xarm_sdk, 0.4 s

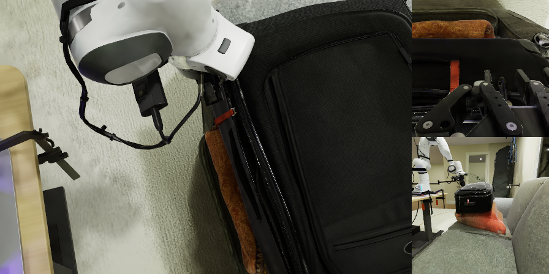R 483 121 348, 20 8 -98, -2 100 8, 35. Camera 374 -244 1049, 10 36 -93, 96 -26 0
arm.set_servo_cartesian([483.0, 121.1, 348.3, 175.5, 11.5, -179.8])
arm.set_gripper_position(340)

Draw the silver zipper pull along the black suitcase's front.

arm.set_servo_cartesian([485.0, 122.5, 339.6, 175.6, 11.6, -179.8])
arm.set_gripper_position(341)
